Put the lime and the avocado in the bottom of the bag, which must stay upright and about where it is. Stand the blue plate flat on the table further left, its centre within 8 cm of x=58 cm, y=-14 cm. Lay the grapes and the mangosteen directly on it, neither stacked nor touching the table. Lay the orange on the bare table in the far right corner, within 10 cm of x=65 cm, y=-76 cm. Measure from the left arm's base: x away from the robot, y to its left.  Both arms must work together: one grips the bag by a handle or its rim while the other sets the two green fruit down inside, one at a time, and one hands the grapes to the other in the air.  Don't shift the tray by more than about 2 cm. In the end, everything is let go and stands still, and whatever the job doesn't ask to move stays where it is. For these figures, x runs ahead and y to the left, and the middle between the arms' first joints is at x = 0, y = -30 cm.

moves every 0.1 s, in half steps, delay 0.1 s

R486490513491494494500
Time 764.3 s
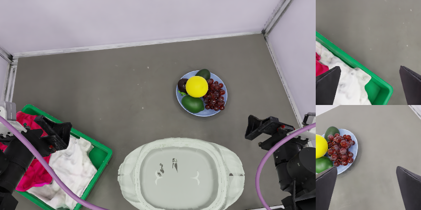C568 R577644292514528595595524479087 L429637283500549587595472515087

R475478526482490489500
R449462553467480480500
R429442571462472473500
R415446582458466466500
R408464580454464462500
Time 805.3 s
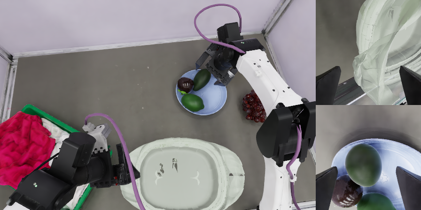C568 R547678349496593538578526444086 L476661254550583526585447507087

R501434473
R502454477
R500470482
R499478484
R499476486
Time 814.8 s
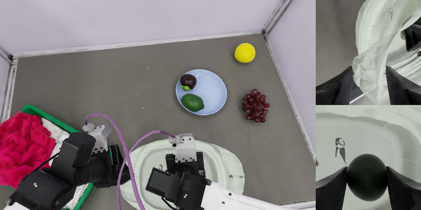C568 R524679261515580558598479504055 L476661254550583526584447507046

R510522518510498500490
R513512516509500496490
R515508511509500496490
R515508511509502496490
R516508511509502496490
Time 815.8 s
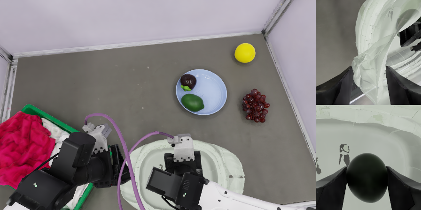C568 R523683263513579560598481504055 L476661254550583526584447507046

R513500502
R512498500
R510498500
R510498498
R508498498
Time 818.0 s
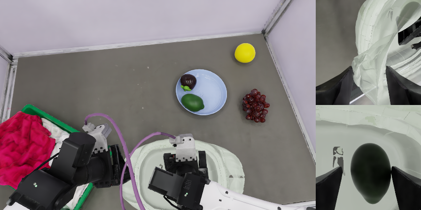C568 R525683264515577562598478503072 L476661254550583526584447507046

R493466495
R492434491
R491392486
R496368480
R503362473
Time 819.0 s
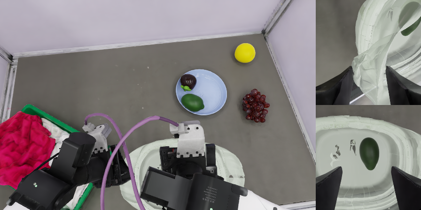C568 R520643261508578562599487504074 L476661254550583526584447507046

R529494584449460508510
R516532599449442519500
R496570601460422533500
R483588609470414545500
R483598620486410554500
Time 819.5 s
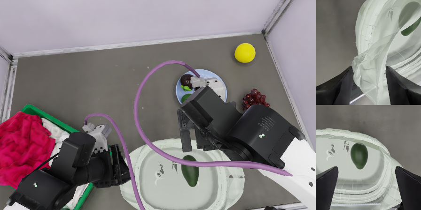C568 R530641280494592538598499518084 L476661254550583526584447507046

R486594631498408562500
R493594638513410565500
R501594638522410567500
R514586628540418565500
R524576620554424567500
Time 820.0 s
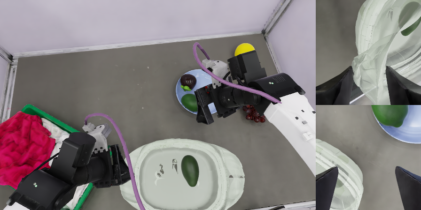C568 R540660304455586523581528552084 L476661254550583526584447507046

R499568596556438556500
R468560584555450548500
R450540555542462534500
R449520529528472527500
R462502514518482519500
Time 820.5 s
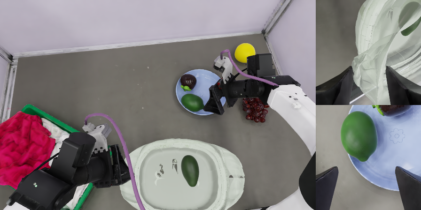C568 R544673320431568526558530576084 L476661254550583526584447507046

R468498504511486516500
R473504497507488513500
R474506495504488511500
R478508494502490510500
R485508495501494506500
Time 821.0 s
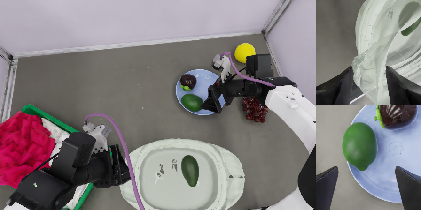C568 R541673322426562527553527580084 L476661254550583526584447507046

R493508497
R499506496
hold
hold
hold
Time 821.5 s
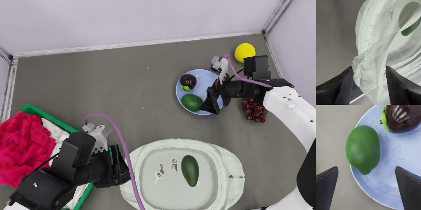C568 R540673321424560526550528582084 L476661254550583526584447507046

R483508495
R463516489
R448528496
R445536509
R458534527499508496500
R472536532499510496500
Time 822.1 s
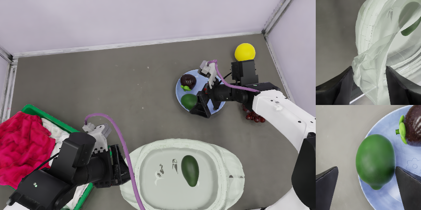C568 R531677319422559522546529584084 L476661254550583526584447507046

R480532531499510496500
R482522534503510495500
R490506533505510495500
R496496531505510497500
R502488530507510496500
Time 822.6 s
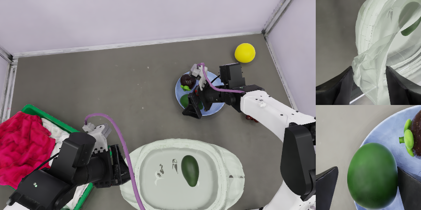C568 R526685320423560521547532583084 L476661254550583526584447507046

R504486528507508496500
R505488525505508495500
R505490524505508495500
R505488524505506497500
R504490518504504497500
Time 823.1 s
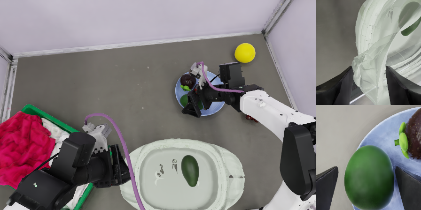C568 R526684322424560523549530582084 L476661254550583526584447507046

R502494510
R501498504
hold
R501502496
R501502496
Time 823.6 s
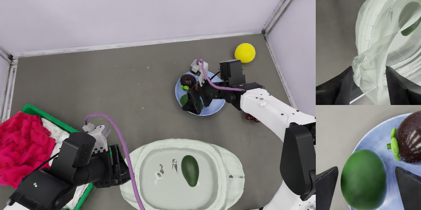C568 R527683324425561526550528582084 L476661254550583526584447507046

R501502496
R501502496
R501502496
R499502496
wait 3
R500500498500500500460
R500500500500500500460
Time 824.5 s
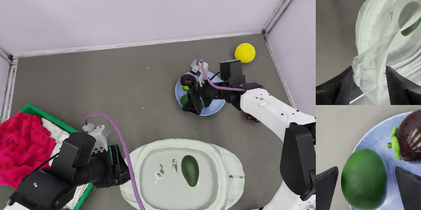C568 R527683324425561525551528582079 L476661254550583526584447507046

R500500500500500502460
R500500500500500502460
R500500500500500500460
R500500500500500500460
R500472500
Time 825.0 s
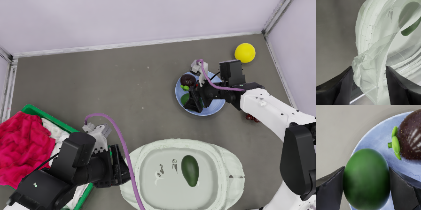C568 R527683324425561525551528581061 L476661254550583526584447507046

R500442500
R500406500
R498372502
R483346485506494501490
R467332468508488500490
R452340426510478498490
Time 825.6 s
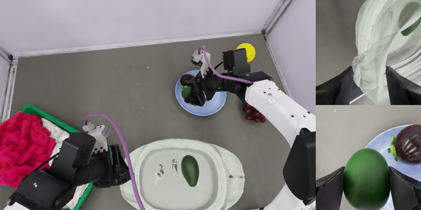C568 R526669325425561525550529582061 L476661254550583526584447507046

R446356393509470494490
R459380357509464492490
R477392345513462491490
R502412336514462491490
R516430327516460491490
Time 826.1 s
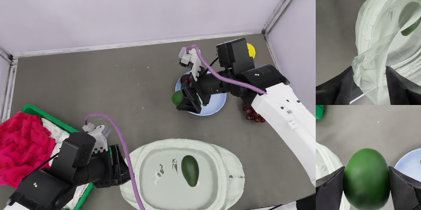C568 R515645306422561513533523592061 L476661254550583526584447507046

R533464318512458489490
R540488314510458488490
R549514319510458490490
R554526324511458492490
R539558349509462494490
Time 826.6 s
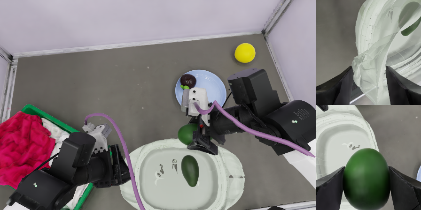C568 R520636274422563500511512599061 L476661254550583526584447507046

R518582376507468496490
R487608417504478497490
R463616457506486499490
R447608492509496502490
R439602510511502504490
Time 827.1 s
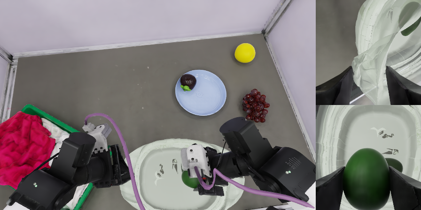C568 R521653252426566485492513599061 L476661254550583526584447507046

R434600517511506504490
R432602516511508506490
R434596515511508506490
R438588517512510508490
R447562521512510510490
